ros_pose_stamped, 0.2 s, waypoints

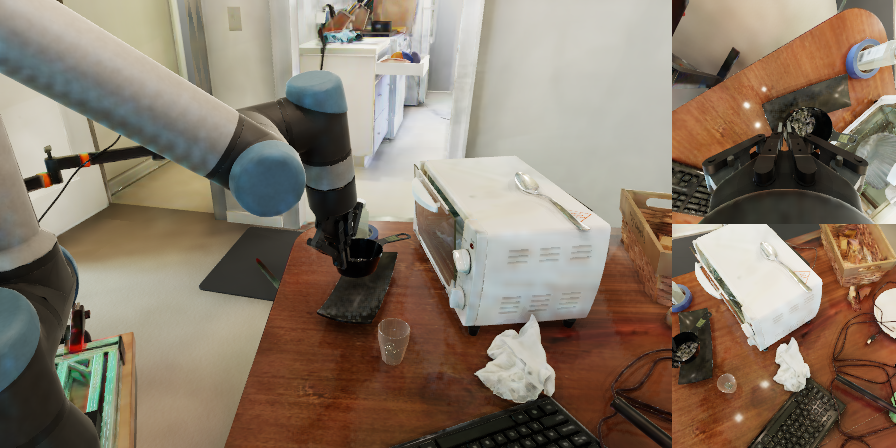R 459 145 148, 16 12 -98, 80 56 20, 5. Camera 231 -472 542, 30 84 -45, 94 -34 -1
pose: {position: {x: 0.4591, y: 0.1448, z: 0.1477}, orientation: {x: 0.458, y: 0.883, z: 0.092, w: 0.045}}
gripper: {position: 0.0049}

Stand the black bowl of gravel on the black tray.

pose: {position: {x: 0.4865, y: 0.1896, z: 0.1036}, orientation: {x: 0.451, y: 0.886, z: 0.095, w: 0.047}}
gripper: {position: 0.0000}
